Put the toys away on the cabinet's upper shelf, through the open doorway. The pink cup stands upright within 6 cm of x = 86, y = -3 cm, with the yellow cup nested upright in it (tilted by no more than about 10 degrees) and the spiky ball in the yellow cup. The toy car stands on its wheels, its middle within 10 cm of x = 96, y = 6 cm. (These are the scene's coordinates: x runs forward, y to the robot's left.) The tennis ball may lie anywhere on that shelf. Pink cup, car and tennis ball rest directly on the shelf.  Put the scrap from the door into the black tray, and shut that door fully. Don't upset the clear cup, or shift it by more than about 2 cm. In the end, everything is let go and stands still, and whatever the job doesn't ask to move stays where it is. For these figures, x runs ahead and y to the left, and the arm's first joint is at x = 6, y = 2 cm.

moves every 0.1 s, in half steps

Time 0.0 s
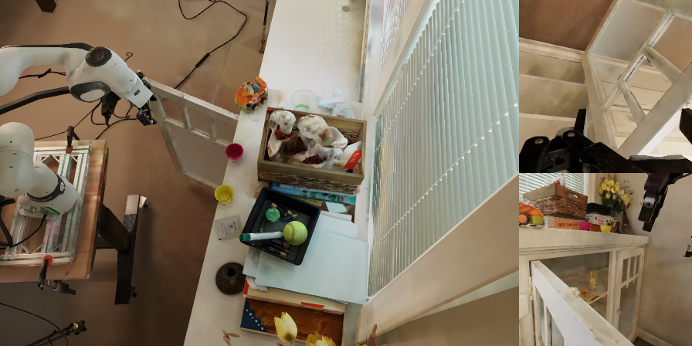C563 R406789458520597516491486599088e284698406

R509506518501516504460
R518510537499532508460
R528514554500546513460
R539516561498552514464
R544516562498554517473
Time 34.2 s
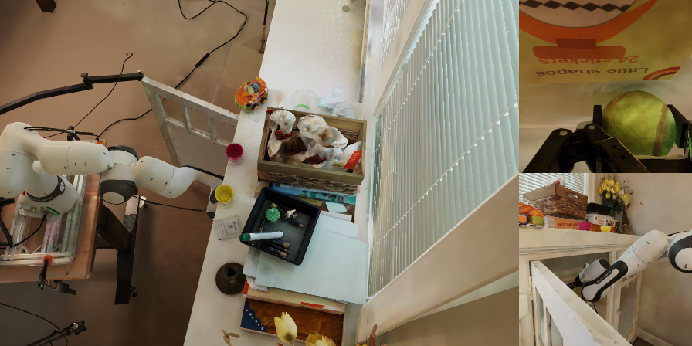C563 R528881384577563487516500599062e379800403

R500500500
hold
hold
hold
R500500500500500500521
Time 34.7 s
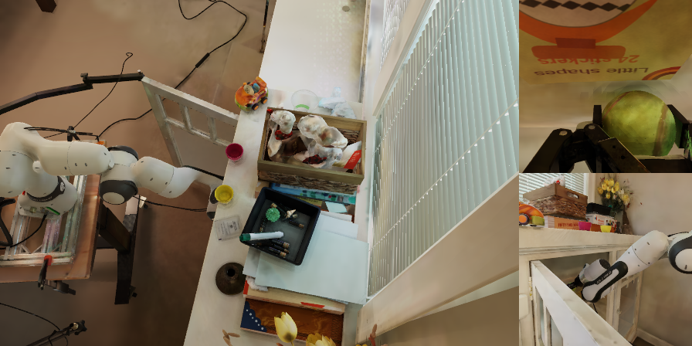C563 R528881384577563487516500599062e379800403

R500500500500500500521
R500500500500500500521
R500500500500500500514
R471488505501500504505
R444476509500500507500
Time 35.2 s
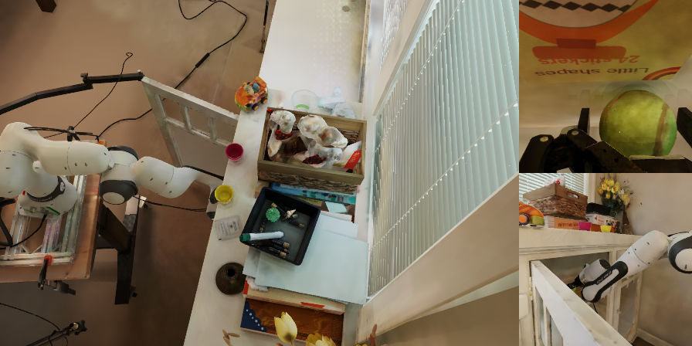C563 R528880384577562487517499599083e379798404

R434472512502500509500e524350512
R413462521502498513500
R398454527503496518500
R383452531505498519500
R393460528505498516500
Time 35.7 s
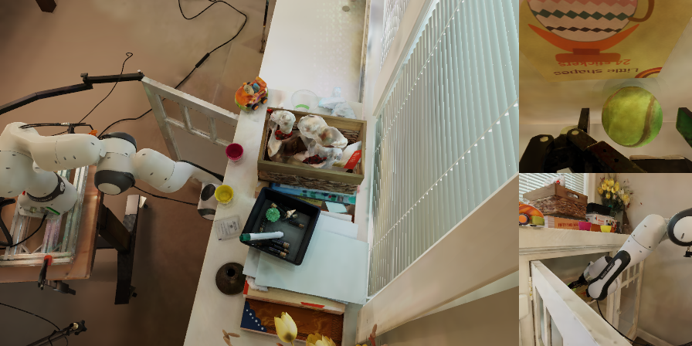C563 R519876385576564488517499598083e382779404

R387462533506496518500
R379464539506492518500
R371464542508492517500
R389466536506492515500
R388462537506492515500
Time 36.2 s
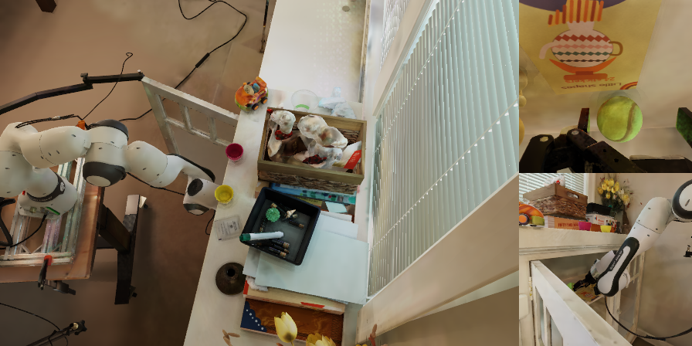C563 R504873389571570491517496599083e380761403

R386460541506490515500
R377458546508488514500
R393462541506490511500
R393456541506488511500
R391450545506488511500
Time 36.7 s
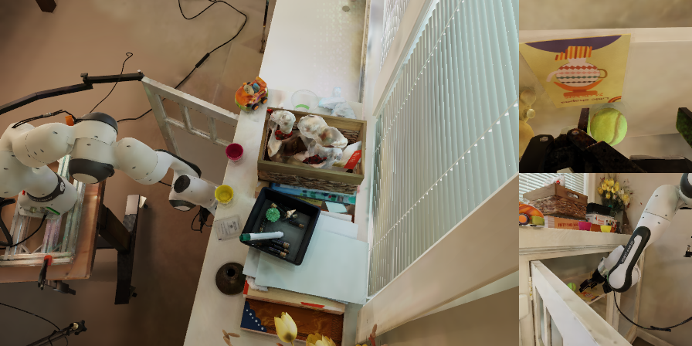C563 R490869393567574497514492599083e376748400

R386444551507488512500
R403448544506490511500
R395424554504486512500
R387404566504484512500
R384380578505482514500
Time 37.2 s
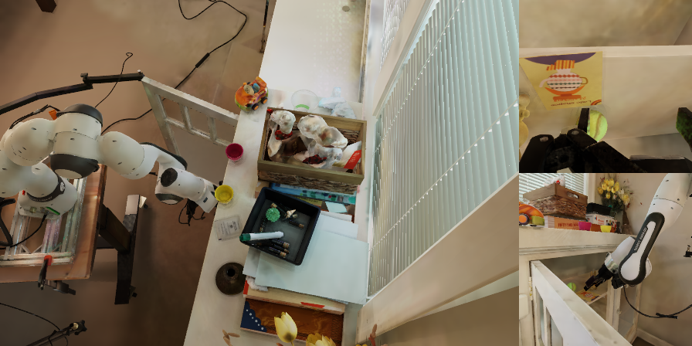C563 R478860401563577503509489599083e369735398

R403400564504484512500
R404390565502484513500
R413380564500484513500
R419364572498482511500
R431392558497486510500
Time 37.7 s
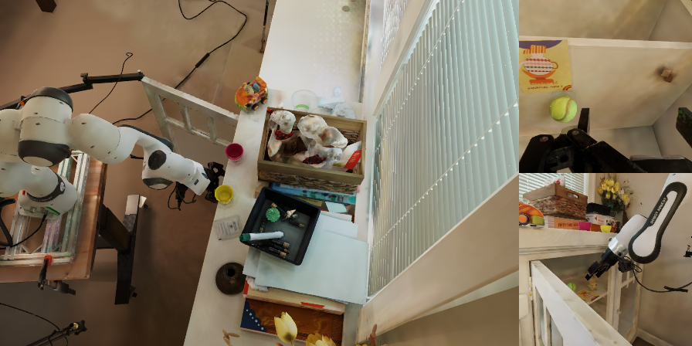C563 R470841412560580510502487599083e355718398

R438384557496486508500
R441380558495484506500
R448366567495482506500
R452354569492480506500
R458352570491480504500
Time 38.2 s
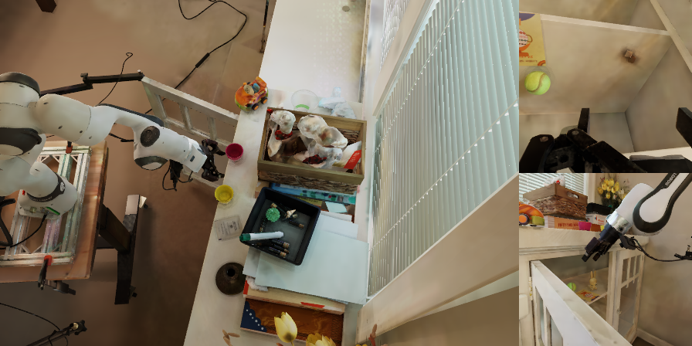C563 R467817423558581514494486599083e339706400

R462354569488478501500
R474360575489476498500
R483364580489472496500
R495370586491468492500
R508376590492466489500
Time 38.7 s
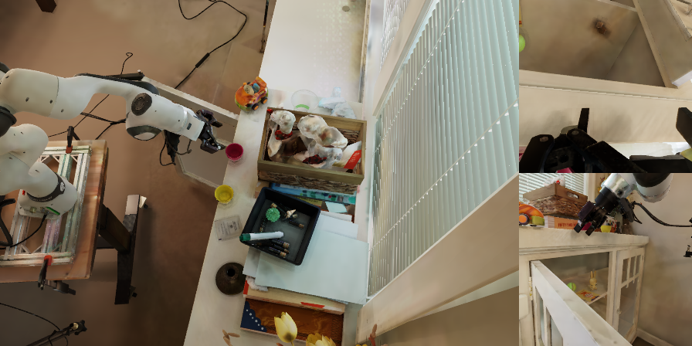C563 R468790437559578519482490598083e326700406

R523386596492464483500
R533394603494460479500
R547406612498456474500
R559416618498454471500
R565438612501458472500
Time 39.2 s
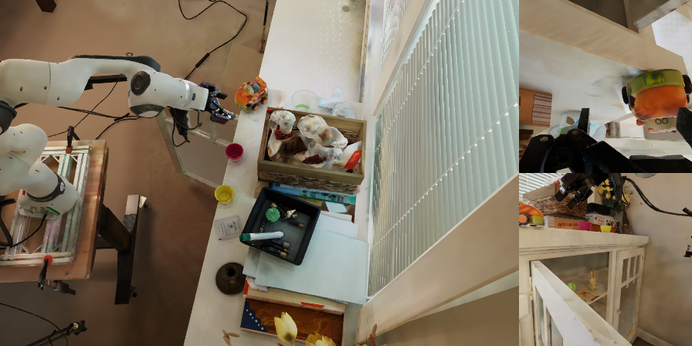C563 R476770451565570529464495593083e325700408

R567456605502462473500
R565470596505466476500
R552480579504472479500
R546492571507476482500
R540500565506480485500
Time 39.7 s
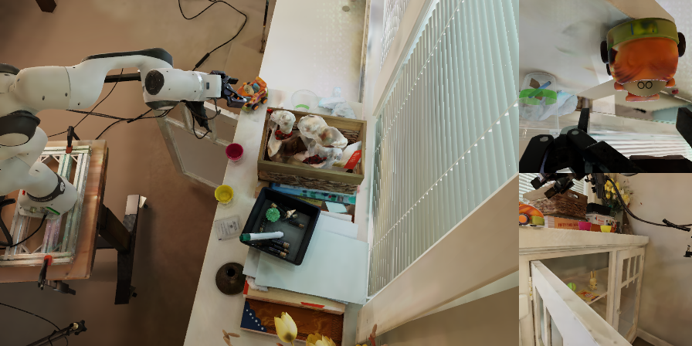C563 R487763465567561542449498586083e337705405

R533502560506482485500
R528502554505484486500
R523502550503486488500
R517500545502488489500
R513498543502488489500
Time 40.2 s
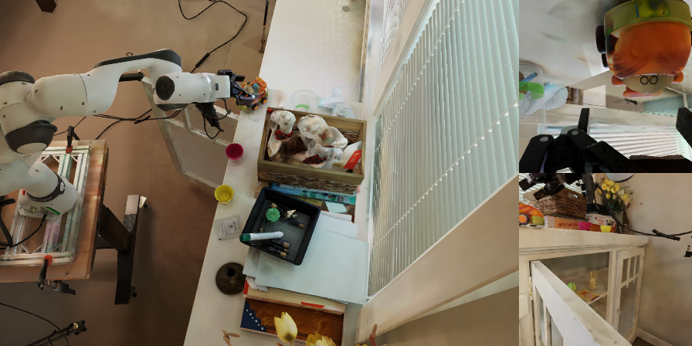C563 R493765470568556547445497583083e345710402

R508496544502488489500
R507496542502488489500
R506496541500488490500
R504496535501490492500
R499494528500492493500
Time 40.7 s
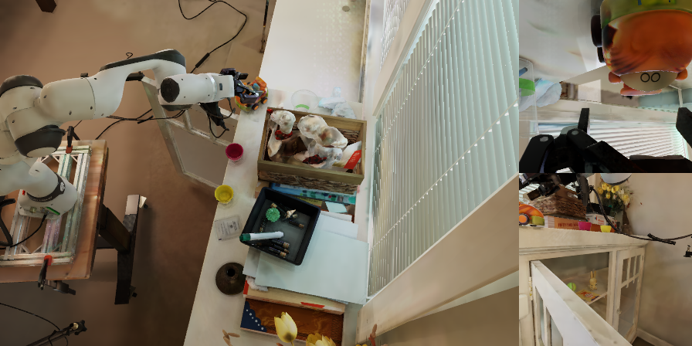C563 R496765473568554550442497582083e349712401

R495494526497492492500
R492494526497492492500
R489494526497492492500
R489494526497492492500
R491496522498494494500
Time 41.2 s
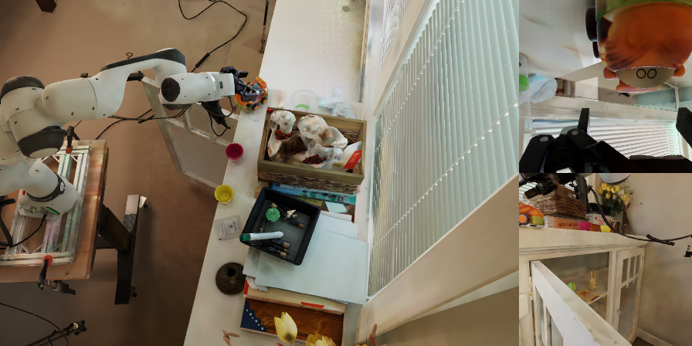C563 R496765475568552551441498580083e350713401

R493498510
R495502504
R496502498
R498504497
R496502498
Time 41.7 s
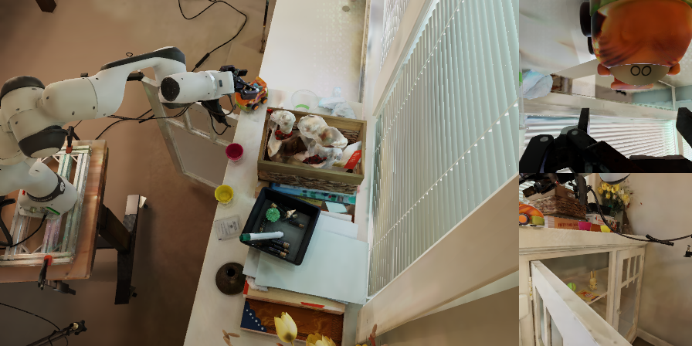C563 R496764476568552552439499580083e350713401

R496502498
R496502498
R496502498
hold
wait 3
R502502503500500500485
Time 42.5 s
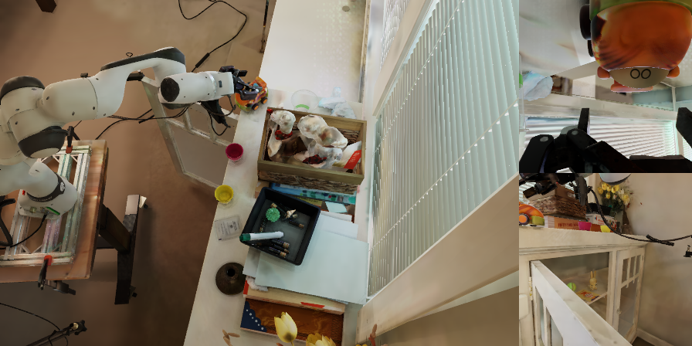C563 R495765476568552552440499580082e350713401

R505506506500498500485
R507510510500496500488
R510514513
R512516516503494500500
R515514516503494500500
